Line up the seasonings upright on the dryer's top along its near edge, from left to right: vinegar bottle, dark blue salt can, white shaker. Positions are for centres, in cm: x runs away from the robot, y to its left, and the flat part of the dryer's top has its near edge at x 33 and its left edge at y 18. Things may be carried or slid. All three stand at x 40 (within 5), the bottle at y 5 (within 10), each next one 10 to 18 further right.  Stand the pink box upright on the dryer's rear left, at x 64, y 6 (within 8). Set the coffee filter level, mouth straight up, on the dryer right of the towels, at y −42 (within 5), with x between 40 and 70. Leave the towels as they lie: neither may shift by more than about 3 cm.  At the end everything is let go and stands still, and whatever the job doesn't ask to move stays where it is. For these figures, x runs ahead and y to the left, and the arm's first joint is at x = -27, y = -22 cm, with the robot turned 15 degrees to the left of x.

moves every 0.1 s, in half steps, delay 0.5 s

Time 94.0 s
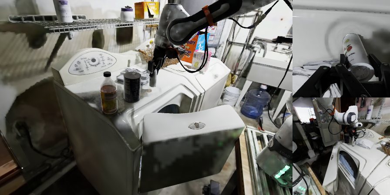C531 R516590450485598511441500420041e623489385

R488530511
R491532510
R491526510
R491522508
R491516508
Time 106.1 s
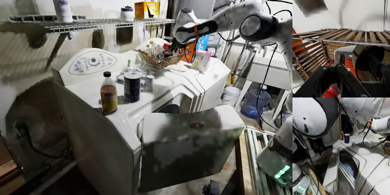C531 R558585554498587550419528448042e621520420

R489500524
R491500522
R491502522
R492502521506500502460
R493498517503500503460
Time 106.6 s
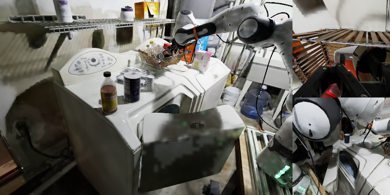C531 R558587555498586550419528448042e620522421

R497496512503500503460
R498494506502500501470
R499494502500500500480
R501496498500500500489
R503496497500500500494
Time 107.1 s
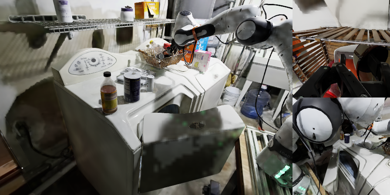C531 R557587557498586551419529448035e619524422

R503498497498500499494
R503498497498500499494
R503498497
R503498497
R503498497
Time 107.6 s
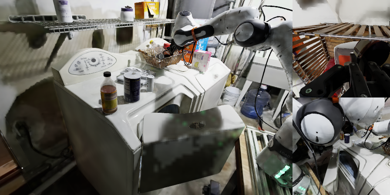C531 R556587558497585553419529449006e619526422

R503498497
R503498497
R503498497
R503498497
R503498497
R503498497
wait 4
R498478499
R498460499
R498426501
R494398500
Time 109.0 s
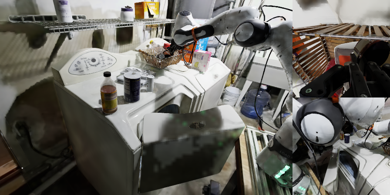C531 R557587558498585552419529449006e619526422

R495394482493500504495
R498402466486500504495
R505438441474500505495
R512468424467498507495
R513492429469498507495
R514512425467500507495
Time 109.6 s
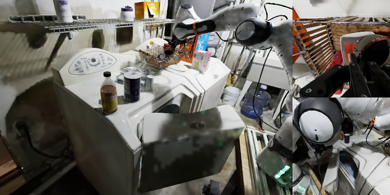C531 R558576558499585552419530449006e619524421

R514528417463500506495
R509534419465500504495
R499546418470500504495
R491556418472500504495
R484566412470500504495
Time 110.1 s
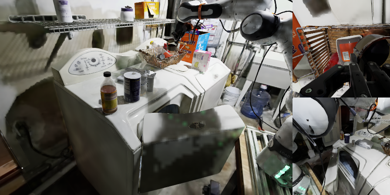C531 R561563547497593537419519445006e620519419

R489554432477502501495
R485558439480502503495
R477564443483504501495
R471576437482504503495
R475564449487506502495
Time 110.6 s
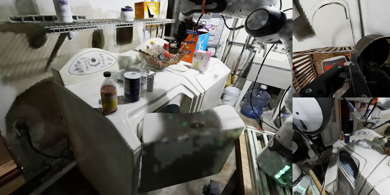C531 R562568533494598517419505442006e623516418

R475568451487508502495
R474572455489510503495
R471574456489510501495
R474584467493510502495
R479586479495510503495
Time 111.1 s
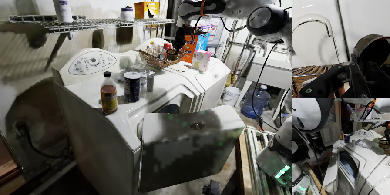C531 R558578522493600503421497439006e623514417

R483578489499510502495
R487572496501510502495
R489566501501510502495
R492558506503510503495
R493554508503512503495
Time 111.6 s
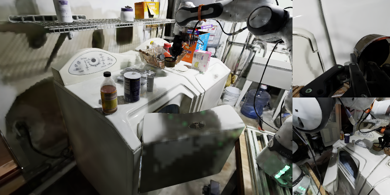C531 R554587515494600495421492439006e623514417

R495542509503512503495
R495538509504512501495
R493538508504510501495
R493538508504510501495
R493542508504510501495
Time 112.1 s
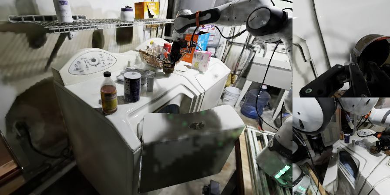C531 R553598512493600493421490439006e623515417

R495544509504510501495
R495538511504510501495
R495532511504510501495
R495526511504510501495
R495524511504510501495
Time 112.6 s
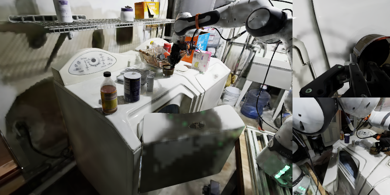C531 R553601512493599492421490439006e623516418

R495522511506510502495
R496522507504508501495
R497516503502506501495
R496508499500504500531
R498500499500502500531
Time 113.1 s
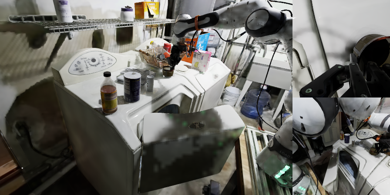C531 R553603512493599492421490440006e623517418

R496500499500500500529
R498500499500500500520
R498498499500500500511
hold
hold
